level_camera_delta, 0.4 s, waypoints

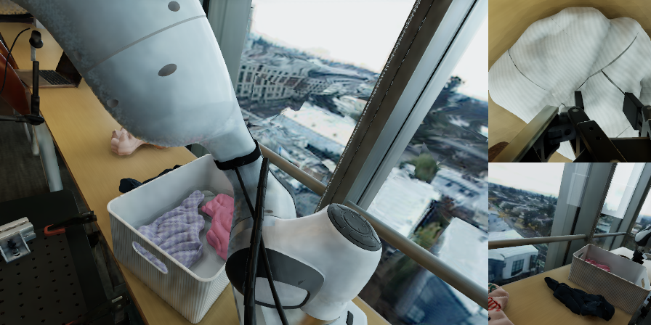R 166 512 213, -1 100 2, -27 -3 96, 44. Camera 552, 11 49 87, 98 -22 0

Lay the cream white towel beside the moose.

R504499498497502500509
